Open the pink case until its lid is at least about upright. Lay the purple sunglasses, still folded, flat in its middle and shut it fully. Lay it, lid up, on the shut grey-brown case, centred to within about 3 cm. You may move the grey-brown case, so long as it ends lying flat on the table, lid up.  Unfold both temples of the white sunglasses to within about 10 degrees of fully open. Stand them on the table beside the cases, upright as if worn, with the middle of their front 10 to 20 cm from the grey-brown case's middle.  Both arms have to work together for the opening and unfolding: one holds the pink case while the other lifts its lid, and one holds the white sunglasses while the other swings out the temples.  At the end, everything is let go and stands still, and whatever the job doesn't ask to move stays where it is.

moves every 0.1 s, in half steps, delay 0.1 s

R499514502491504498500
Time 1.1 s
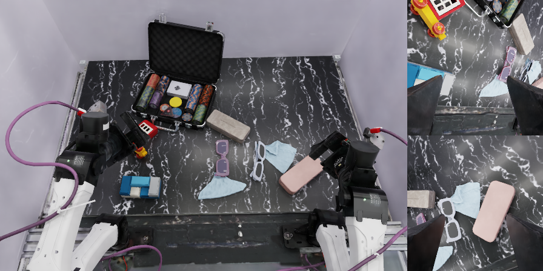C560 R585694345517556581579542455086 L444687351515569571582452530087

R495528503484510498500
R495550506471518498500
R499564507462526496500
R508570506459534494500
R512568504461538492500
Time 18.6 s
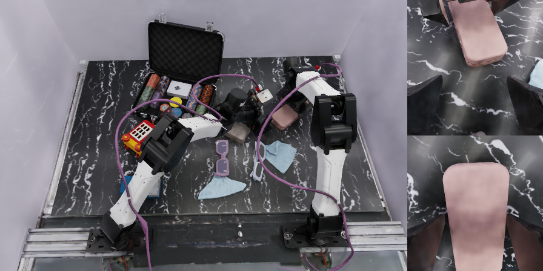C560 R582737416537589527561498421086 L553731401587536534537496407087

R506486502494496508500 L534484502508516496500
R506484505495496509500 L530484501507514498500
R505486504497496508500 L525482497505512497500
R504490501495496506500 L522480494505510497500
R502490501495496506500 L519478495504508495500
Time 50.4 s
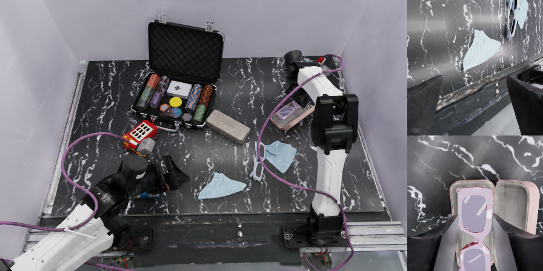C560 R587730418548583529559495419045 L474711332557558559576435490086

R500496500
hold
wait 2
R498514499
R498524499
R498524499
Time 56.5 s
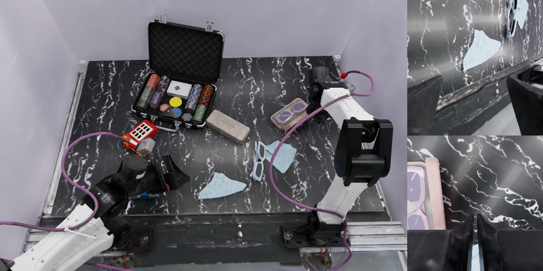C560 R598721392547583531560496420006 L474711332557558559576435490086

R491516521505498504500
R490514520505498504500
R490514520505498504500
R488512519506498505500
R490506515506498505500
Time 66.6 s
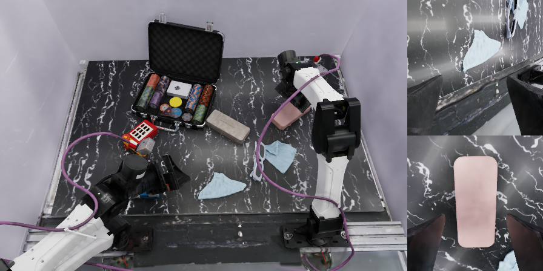C560 R580723414545583533561499420086 L474711332557558559576435490086

R502562494
R502562494
R501556496
R501546498
R502542497
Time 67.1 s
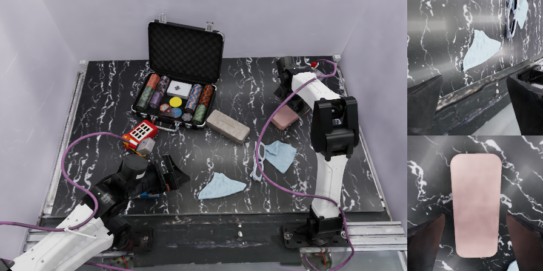C560 R580731414545583533561498420086 L474711332557558559576435490086

R502540494
R501540493
R501542493
R502542491
R503538490
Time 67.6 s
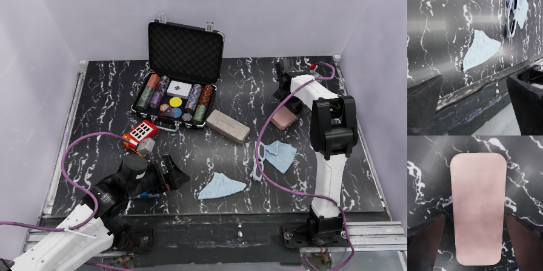C560 R580734414545583534561499420086 L474711332557558559576435490086

R503530490
R502524491
R502522491
R501522488
R501522488
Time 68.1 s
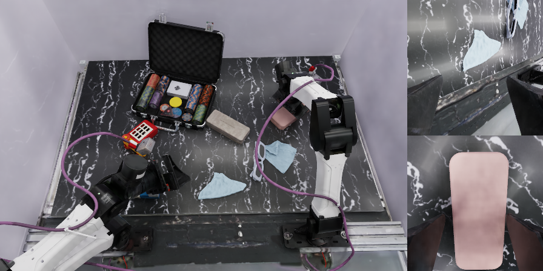C560 R580735414545582534561499420086 L474711332557558559576435490086

R503520490
R501512496
R500504500
hold
hold
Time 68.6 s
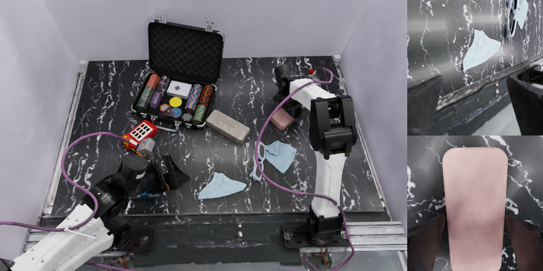C560 R580738413545583533561498421086 L474711332557558559576435490086

hold
R501500498500500500460
R501500498500500500460
R501472498500500500460
R498444499500500500460
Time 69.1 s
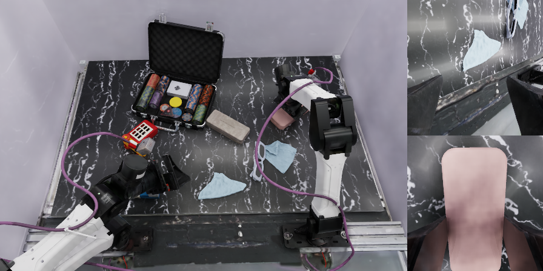C560 R580738413545583533561498421069 L474711332557558559576435490086

R491414498500492500460
R484384498500486500460
R469372504506470502490
R455364505509456502490
R441380504512444501490
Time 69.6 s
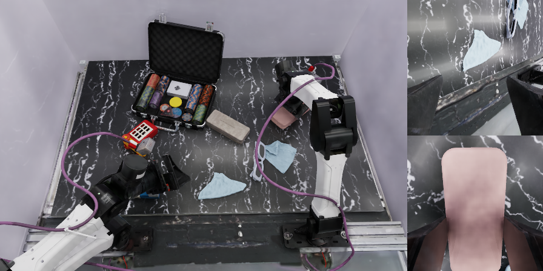C560 R578731411543585532566495425070 L474711332557558559576435490086

R432402503512436501490
R433432498509434502490
R436452498507434501490
R436458503509434502490
R431452510513432503490
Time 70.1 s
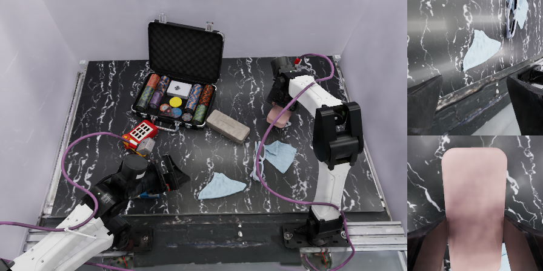C560 R569725409530586542586495449070 L474711332557558559576435490086

R429446513515432504490
R428440515516432505490
R428440515518432506490
R427442512518432506490
R427444509518432506490
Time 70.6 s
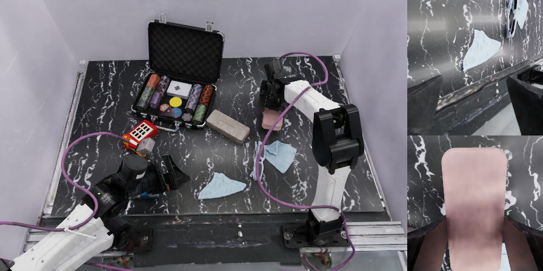C560 R557726407509587548599497486070 L474711332557558559576435490086

R424442509518432506490
R423442511518430506490
R423442508517430508490
R423442508518430509490
R423442508518430509490
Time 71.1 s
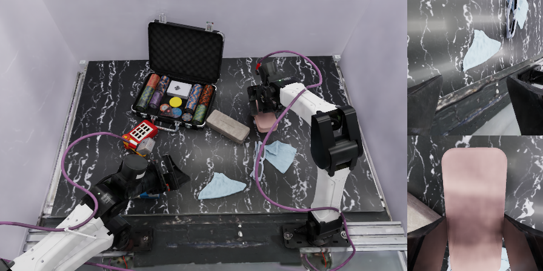C560 R548726405492588547598499519070 L474711332557558559576435490086

R421442510518430509490
R419442510517430511490
R416442513517430511490
R418442514517432511490
R433452514515446510490
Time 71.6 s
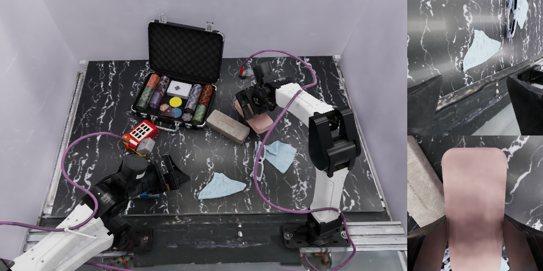C560 R536723404472586542583501555070 L474711332557558559576435490086

R441466507509452507490
R449474503507456508490
R449470506508458509490
R451468507508462509490
R457464510508470509490
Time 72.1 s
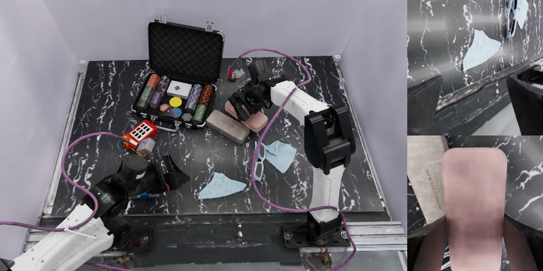C560 R531724402463586534570502571070 L474711332557558559576435490086

R459464511510472510490
R458466508510472510490
R458470508508472509490
R458470508508472509490
R461468510508478509490
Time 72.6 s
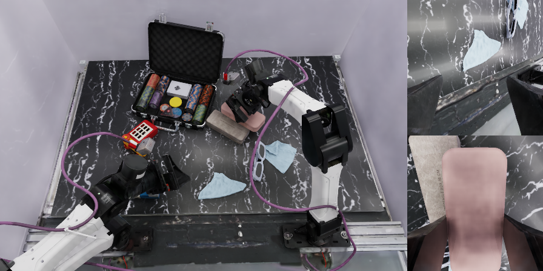C560 R528725402459586531563502578070 L474711332557558559576435490086

R468464508508482509490
R471460511508486509490
R473460512510488510490
R472460513510490510490
R473462512510490510490
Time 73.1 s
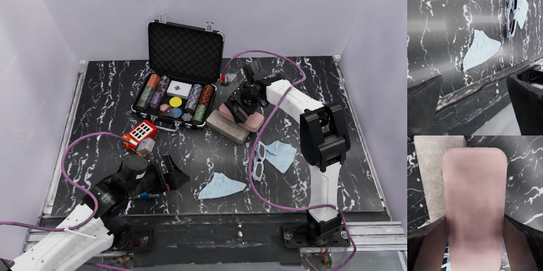C560 R527725402458586529559502581070 L474711332557558559576435490086

R476464512508492509490
R483472509507494508490
R492482504503496505490
R499492502
R502496501
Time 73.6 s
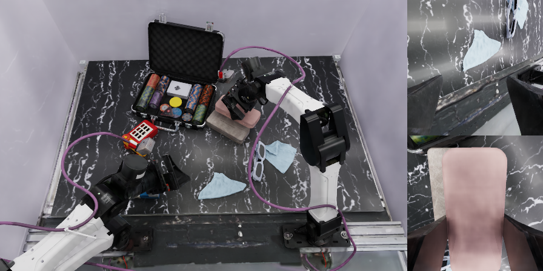C560 R523721403453583529555502583070 L474711332557558559576435490086

R504496501
R504496501
R504496501
R504496501
R503496500
R502496501
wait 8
R487506485
R477512472
R478514473501504498490
R475524467
R478530476500506500490
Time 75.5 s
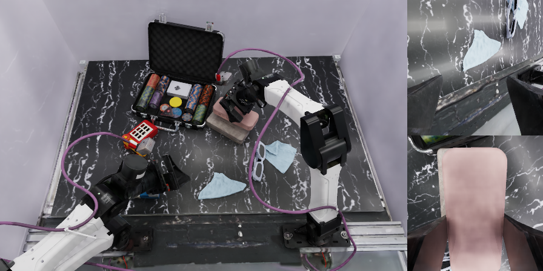C560 R520721400452583529554501584070 L474711332557558559576435490086

R483536479500508500490
R490532484500508500490
R492528491500506500490
R494524495
R497526498
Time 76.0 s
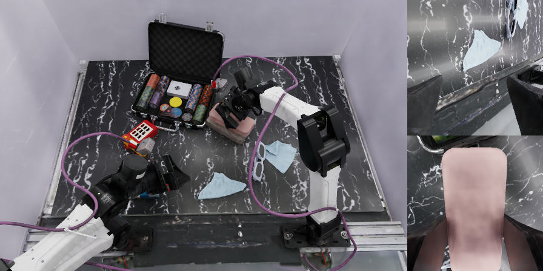C560 R518725397453583529555502584070 L474711332557558559576435490086

R498526496
R498530493
R496532492
R497532490
R497528490
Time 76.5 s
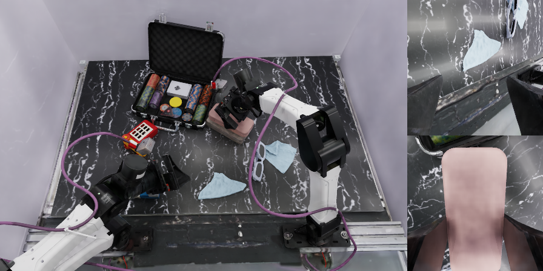C560 R517727397452583530555501584070 L474711332557558559576435490086

R499524494
R499520494
R499520494
R499522494
R502520494
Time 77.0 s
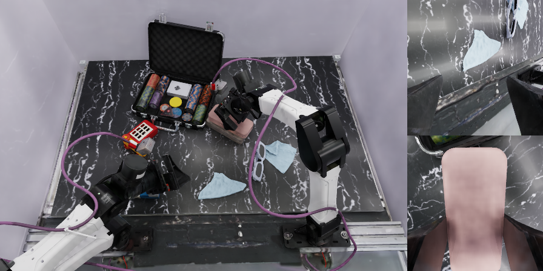C560 R517728396453583530555501583070 L474711333557558559576435490086

R501514496
R503508500
R501508498
R502508497
R502508497
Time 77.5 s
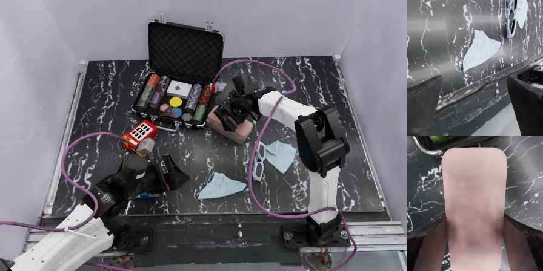C560 R517729396453583531556501583070 L474711333557558559576435490086

R502506497
R502506497
R502506497
R502506497
R502506497
R502506497
R502506497
R502506497
R502506497
R502506497
R502506497
R502506497
R502506497
R502506497
R502506497498500499519
R502508497498500499519
R502508497498500499518
hold
R498498503
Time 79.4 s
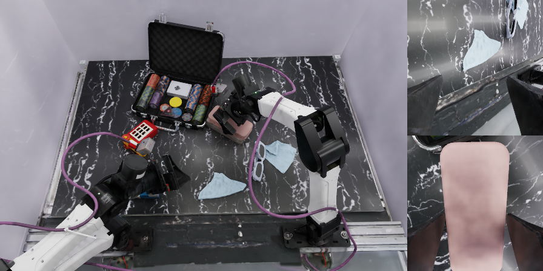C560 R517730395454583530556501583086 L474711333557558559576435490086

R498498503
R496482502
R496466499
R494446498
R490426503
R488404509508500503500 L527506514
R490392510509500505500 L554512525
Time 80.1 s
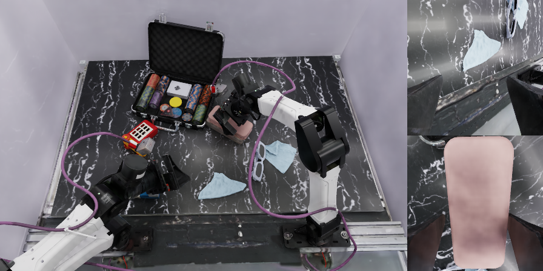C560 R518728394455585527556503583086 L474711333557558559576435491086

R493408505508500503500 L554512525
R508414503508504503500 L567506532
R519420502509506505500 L572494544509494492500
R528422504509508505500 L586488552511494489500
R522426507511508506500 L575482541511496489500
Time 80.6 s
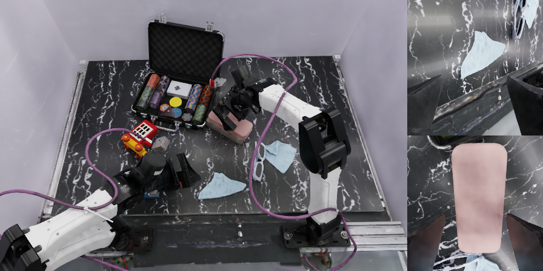C560 R518720393456586527556503583086 L485718336554563555579440491086

R545436510511514506500 L575476546511494486500
R570446511509520505500 L583468550512494484500
R592454509508526503500 L599474555511496486500
R576460506506522505500 L578480540509496489500
R572464505506522505500 L576482539509496489500
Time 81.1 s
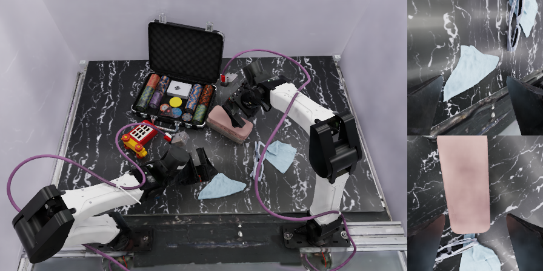C560 R527716394458585532563502578086 L496721342554563556580440492086

R573468504506522505500 L579480542508496486500
R587472502506524505500 L597486548507498488500
R571468507509520505500 L576490536506498489500
R570462511512520504500 L575488534506498489495
R568464510512520504500 L580486534507498491495
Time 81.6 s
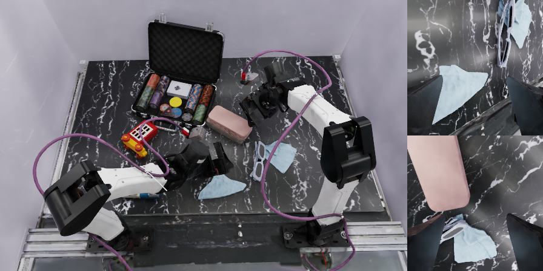C560 R541716393463586535572503570086 L508724349554562557579439492086

R583468507510524503500 L596492542506498492500
R571468510510520503500 L577494532505498494500
R570466511512520504500 L571496530503498492490
R561468510512516504500 L565494528503496492490
R566472506510516503500 L572494531503498492493
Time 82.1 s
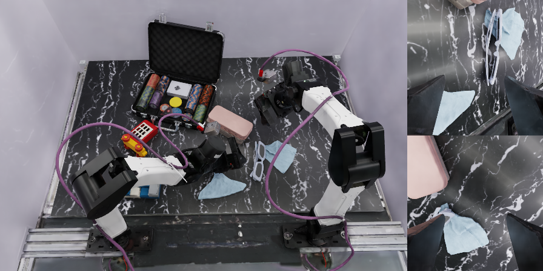C560 R554715393467586539579503561086 L521726355555561558578438491076

R564470509510516503500 L569496526502498494500
R547470509512512504500 L553496516
R536470506510508503500 L545494515504498495460
R529472505510506503500 L538496510502498497460
R528470507512506501500 L537498508502498497470
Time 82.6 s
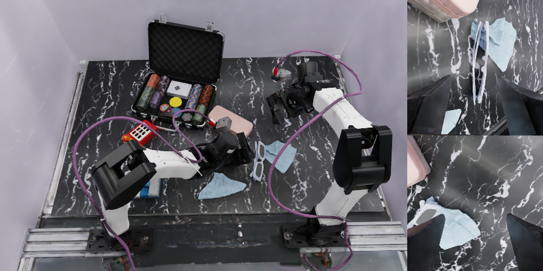C560 R563715394471586542585503553086 L530727360555560558578438491049

R525470504512504501500 L534496509
R525470504512504501500 L532496507
R525470504512504501500 L531496506
R526472505512504501500 L531496506
R522474504510502503500 L528496504
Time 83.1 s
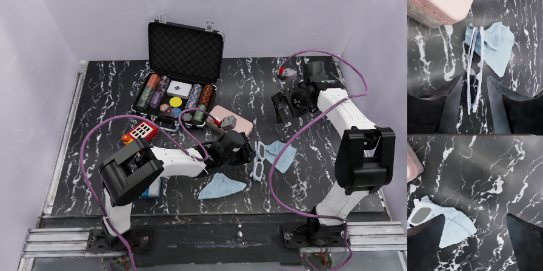C560 R567714394472586544587503550086 L534727362555559559577437491033

R516474505510502503500 L523496500
R509472507512500501500 L517494498
R503472505512498501500 L515494497
R503472505510498503500 L514494498
R503472505510498503500 L514494498
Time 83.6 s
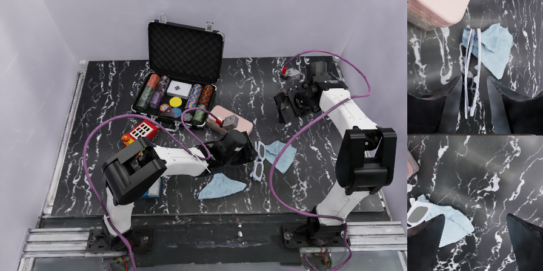C560 R569714394473586544588502548086 L535728362555559559577437491033

R503474505510498503500 L511496496
R503482505509498502500 L505500497
R499492504
R499502502
R499506502
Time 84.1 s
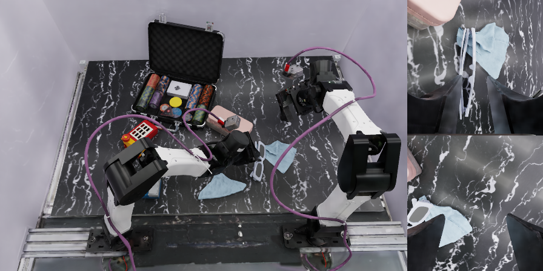C560 R569710394472583549587501549086 L537727362556558559577436491033

R500506500
R500506500
R500506500
R500504500
hold
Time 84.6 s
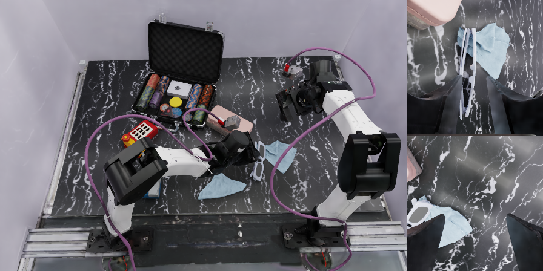C560 R569711394472583549587501549086 L537727362555558559577436491033

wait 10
L511510509500502497500
L520518516499502494500
L525520517501504493500
L526516518501504493500
L524504518502502491500
L526494523503502490500
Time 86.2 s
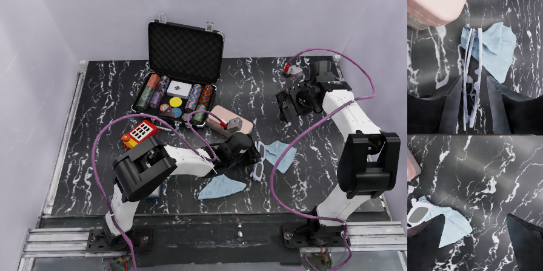C560 R569711394472583548587501549086 L540733363555559558577437491033

L521494522505502491500
L517498521503502492500
L514500521
L516500522
L513498523
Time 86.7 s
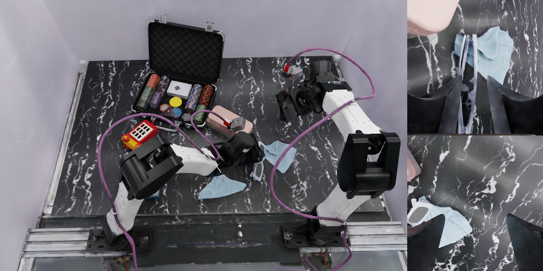C560 R569711394472583548587501549086 L543734365557558559576435490033

L509496517
L505494514
L501494511
L503494510
L503494510
L501494511
L503494510
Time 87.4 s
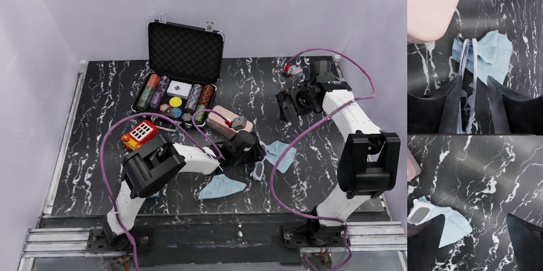C560 R569711394472583548587501549086 L544734367558557559575434490033

L502494507
L503496502
hold
hold
R492492494497502510500 L498502499499500502467
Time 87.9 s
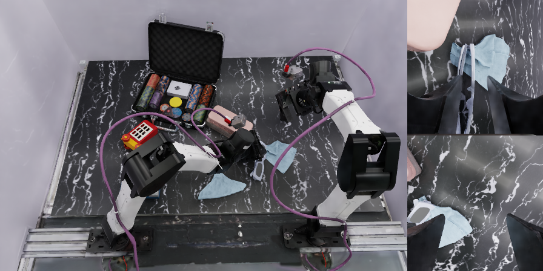C560 R569711394472583548587501549086 L544733368559556559574433489033

R483484486494504521500 L498502499499500502467
R470472477488506534500 L498502499499500502479
R461462469486508547500
R453450466485510555500
R447446461486510560500
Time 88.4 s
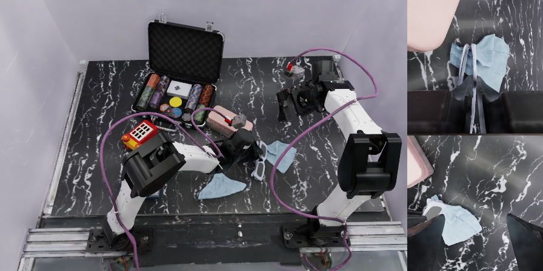C560 R566710392461581544587517546086 L544733368559556559574433489004

R442438457488508561500 L497472498
R440432456489508563500 L497444498
R443436453488508561500 L484416495498498496497
R445448450484506559500 L469392491499496489497
R455462454485504549500 L465386490502496484497
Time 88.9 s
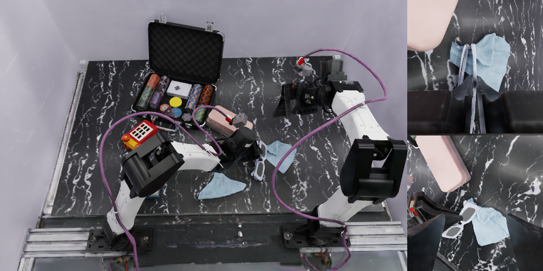C560 R559701388443570543582543539086 L544731367557558558575435490004

R460466461487504546493 L445396485502492478497
R462464465490504543493 L427428476494490478497
R463462466491504544495 L412452469490490477497
R468464473494504536500 L436456478492492478497
R470464474497502536495 L440442479497492472497
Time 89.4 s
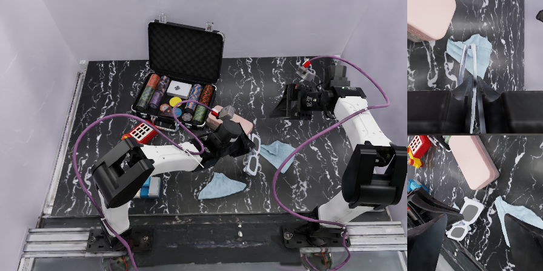C560 R553697382429558540570565530081 L532716365560553560569428494004

R470464474496502538495 L443432473499492469497
R468462470495504539500 L427434463497492468497
R474466475497502533500 L441440472498492473497
R473462473496502535495 L445432480499492469497
R471460475496502538495 L445434480497492468497
